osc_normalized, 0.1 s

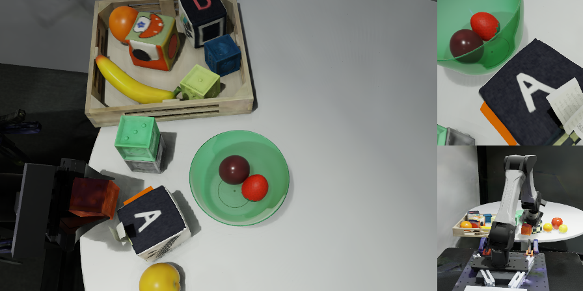R 476 -86 64, 81 7 -59, -18 -92 -35, 55. Camera 645 -240 543, 2 43 -90, 100 -7 -1

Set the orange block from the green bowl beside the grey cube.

[0.002, -0.004, -0.017, 0.000, 0.000, 0.000, 0.57]
